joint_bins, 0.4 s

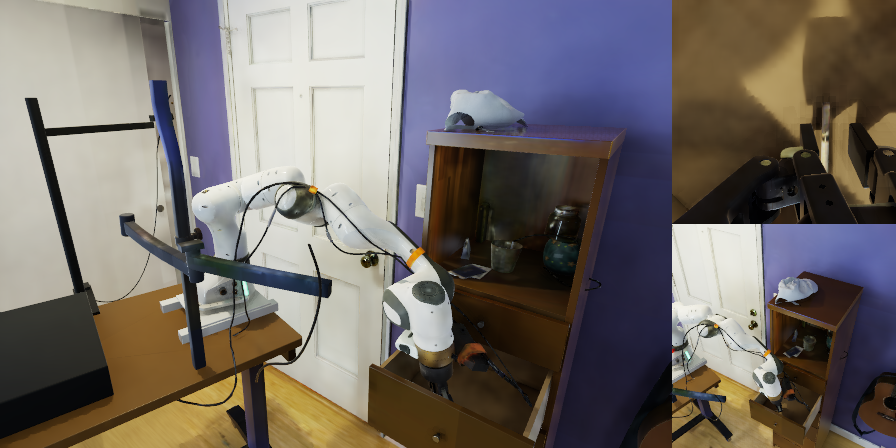R joints -62 71 -26 -60 46 126 113, 748 204 -646, 2 21 -98, 86 -51 -9, 25. Camera 1202 -466 77, -75 58 -31, 61 79 0

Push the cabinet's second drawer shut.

133 102 122 114 121 116 131 71
